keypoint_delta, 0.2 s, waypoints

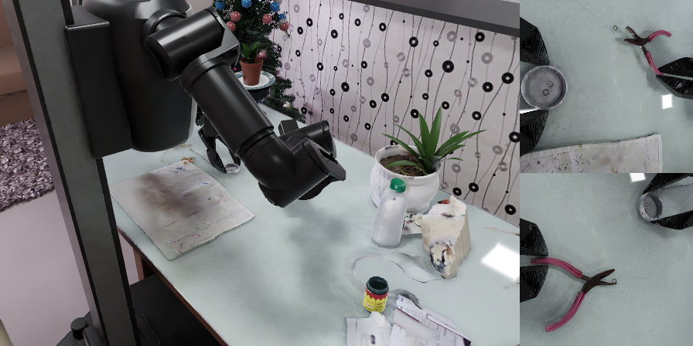R 62 778 1138, -22 80 56, 94 2 34, 9. L -92 791 1286, 44 71 -55, -78 0 -63, 48. Camera 803, 0 53 85, 100 0 0

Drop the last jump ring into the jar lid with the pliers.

R503499500510502504493501498 L500500500506500505493500495
